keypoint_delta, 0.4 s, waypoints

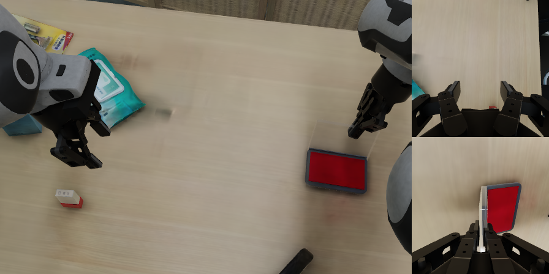R 307 822 423, -32 90 -30, -16 -36 -92, 5. L -190 724 338, 36 92 -16, -10 -13 -99, 55. Camera 893, 0 90 44, 100 0 0

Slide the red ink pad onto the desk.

R499500497501500494504504503 L441504475497499492500503501
